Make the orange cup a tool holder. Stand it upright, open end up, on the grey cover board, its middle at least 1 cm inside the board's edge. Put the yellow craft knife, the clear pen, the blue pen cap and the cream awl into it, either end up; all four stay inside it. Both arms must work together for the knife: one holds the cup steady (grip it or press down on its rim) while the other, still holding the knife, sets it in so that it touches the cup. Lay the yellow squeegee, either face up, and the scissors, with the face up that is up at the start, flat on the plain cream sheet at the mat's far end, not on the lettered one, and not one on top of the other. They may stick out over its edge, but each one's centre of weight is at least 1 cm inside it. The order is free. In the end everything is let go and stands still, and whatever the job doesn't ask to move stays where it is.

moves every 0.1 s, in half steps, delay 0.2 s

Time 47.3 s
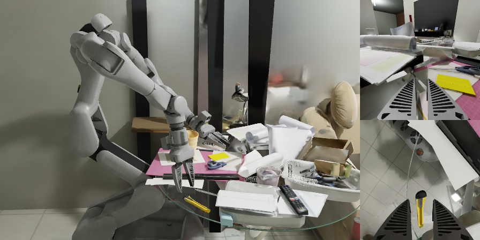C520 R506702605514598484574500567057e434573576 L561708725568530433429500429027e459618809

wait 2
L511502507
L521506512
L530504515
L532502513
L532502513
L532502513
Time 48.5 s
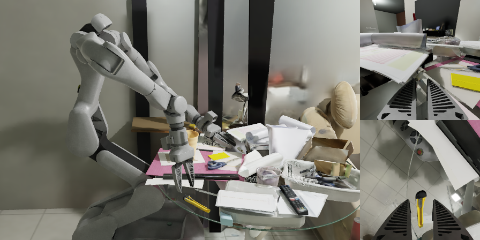C520 R506702605514598484574500567057e434573576 L571711732568530433429500429027e463621803

L524500479
L520500476
L516502476
L514504478
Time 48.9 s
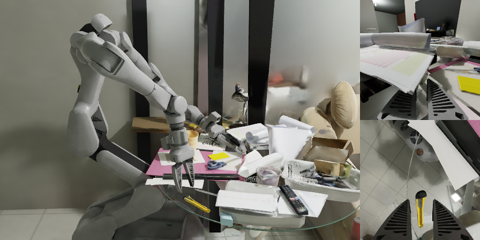C520 R506702605514598484574500567057e434573576 L575711730568529433430500429027e465623799

L507504487500502500491
L501506494500502500491
L500502498500500500495
hold
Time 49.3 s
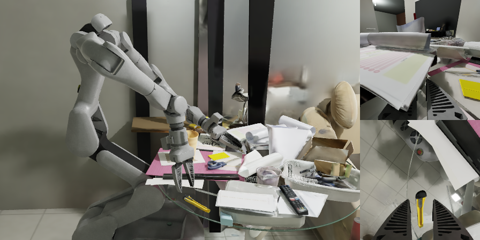C520 R506702605514598484574500567057e434573576 L577712727568529432429500429018e467624796

hold
hold
L500502502502500500482
L500502500502500500482
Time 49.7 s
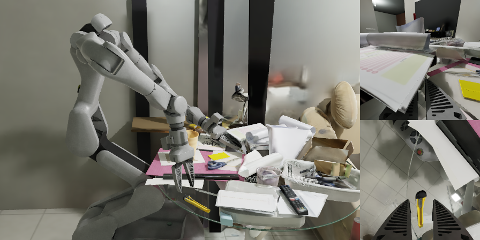C520 R506702605514598484574500567057e434573576 L577711726568529432429500429018e467624796

L498502498500500500489
L498502498500500500489
L498502498500500500489
hold
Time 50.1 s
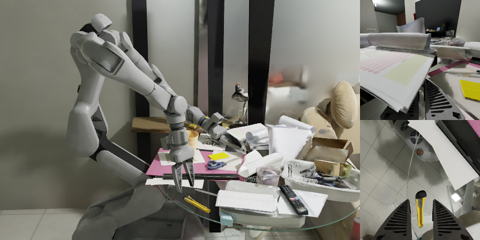C520 R506702605514598484574500567057e434573576 L578711727568529433430500429012e467624796

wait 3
L488498505
L475496513
L461494514
L452492507
L443488492
L438486482
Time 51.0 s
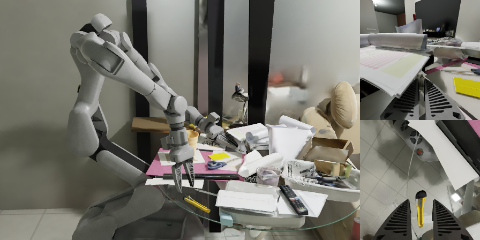C520 R506702605514598484574500567057e434573576 L572710727568529433430500429012e464622801

L439466476507506505490
L443448476511508511490
L462414480520512514490
L469394477524518518490e480374562
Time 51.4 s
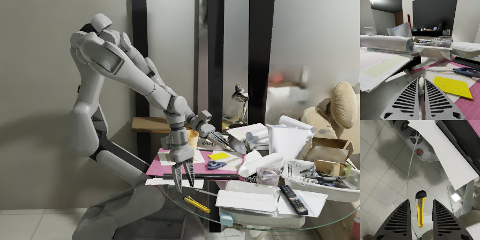C520 R506702605514598484574500567057e434573576 L559706722566532432428499431012e459615811

L474380479530526519490e483376548
L449398475536534520490
L443416478538542516490
L447424475537548512490
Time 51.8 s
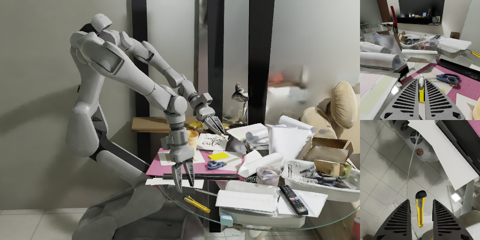C520 R506702605514598484574500567057e434573576 L551685715549552430418501443012e456593821

L449432475537548508490
L450430469533550509490
L446438467531552507490
L446444467530552503490e575486448
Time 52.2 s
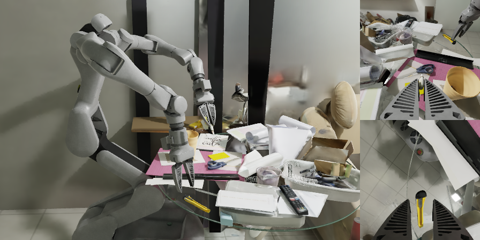C520 R506702605514598484574500567057e434573576 L537673710518574435403503476012e462582819

L440462468526554499490e567486449
L432480467522556500490
L441490472516550496490
L453492475512544495490
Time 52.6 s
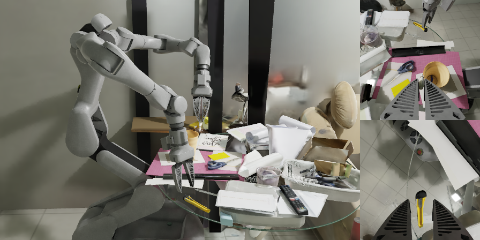C520 R506702605514598484574500567057e434573576 L523667706493587451401500515012e475579810

L464498484508532497490e525468473
L476496486506522497490e518464480
L497486492502510496490
L501488494
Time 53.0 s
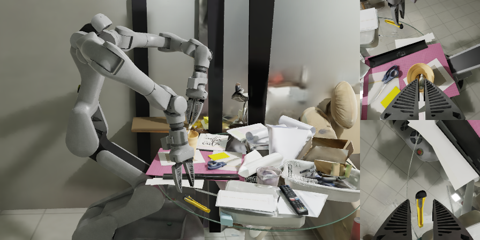C520 R506702605514598484574500567057e434573576 L513668702482591463410499543012e483575803

L500494498
L500496498
hold
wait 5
L498516496508500495490
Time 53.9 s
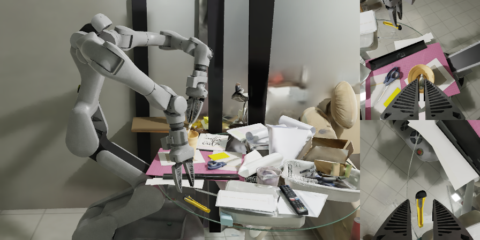C520 R506702605514598484574500567057e434573576 L513667701482591464410500544012e484573801

L495532492515500492490
L495550486527500485490
L496562480534500482490e554474404
L496562478534502482490e554470386
L506552481532502479490
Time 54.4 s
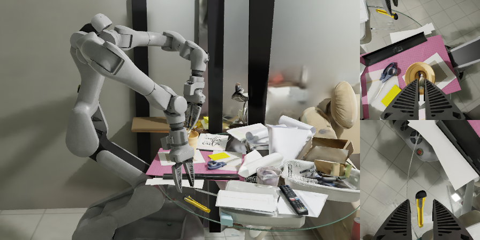C520 R506702605514598484574500567057e434573576 L511676700488597477410499544012e489573793

L506550485524500483490
L503548490517500488490
L506540495509500493490e509498453
L502534498e503496476
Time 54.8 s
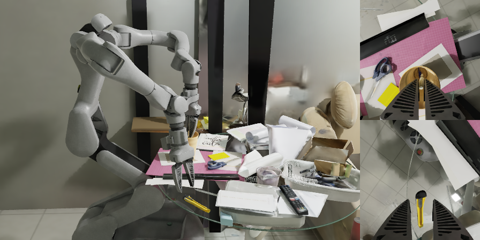C520 R506702605514598484574500567057e434573576 L510687698498600497411500545012e497571773

L508512497500500498514
L502504498500500500509
L502502500500500500507
hold
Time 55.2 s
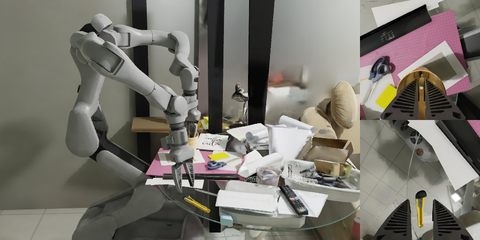C520 R506702605514598484574500567057e434573576 L511693697500600500411500545016e498571768

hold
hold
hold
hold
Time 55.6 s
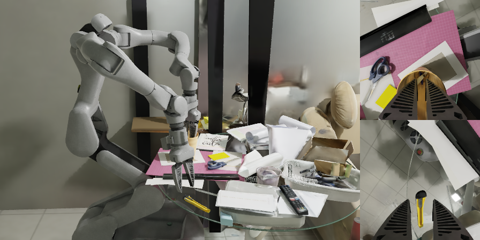C520 R506702605514598484574500567057e434574576 L511693697500600500411500545020e498571768

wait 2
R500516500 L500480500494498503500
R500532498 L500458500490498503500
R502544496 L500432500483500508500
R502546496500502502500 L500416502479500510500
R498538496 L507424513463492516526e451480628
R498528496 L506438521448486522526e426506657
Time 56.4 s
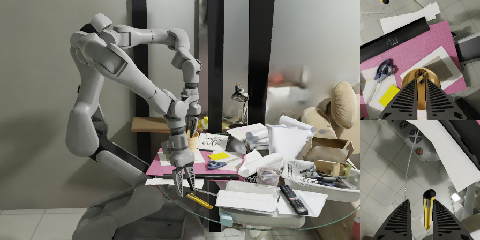C520 R507709605514598485574500567057e436575576 L511681696495599489410500544020e495568779

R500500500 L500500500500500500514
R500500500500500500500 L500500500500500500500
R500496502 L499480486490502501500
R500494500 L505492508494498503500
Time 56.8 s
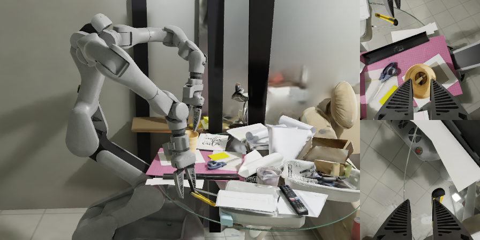C520 R507708605514598485575500567056e437575577 L511675697489596474409500541044e489567793

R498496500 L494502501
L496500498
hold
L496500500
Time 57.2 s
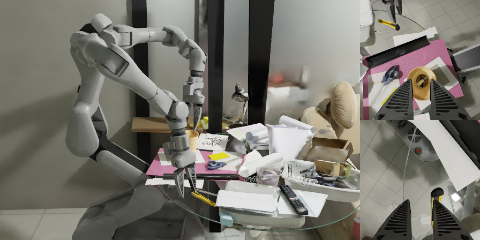C520 R507708605515598485575499567056e437575577 L511673697488595471409501541044e488567795

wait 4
R502484502500500500460 L500500502490498503470
R503468506500500500460 L500500504481496508470
R516478533 L503500510465492514518
R526496554500498502521 L505500514456488517534
R521506550500498502534 L506504521448486520540
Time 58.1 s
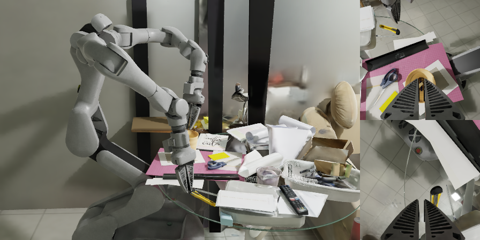C520 R508704606515598484575499567013e437574577 L510673697484591461409501540020e485569800

R508512533498498502525 L506504523444486522540
R504508516498500502510 L506514521444486524540
R499506506 L502526518448486522540
R500504502 L496556504471492513534
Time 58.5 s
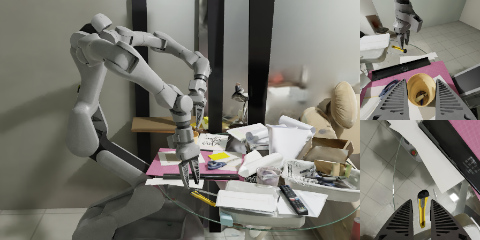C520 R512704615514598484574500568046e445574580 L511671699476562425405502531086e474581812

L489580491490498505518
L488572477498500502506
L490568479
L492550483e504540481
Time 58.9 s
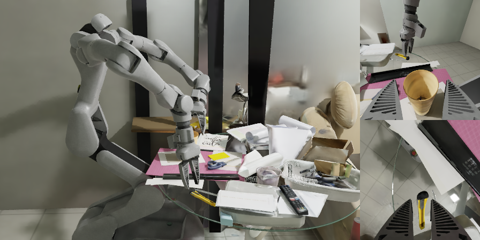C520 R512704615514598484574501568046e446574580 L511681698476550416404500527118e474591810

L492540485e501534486
L489530493500500502460
L496514498500500500460
L500506500500500498460
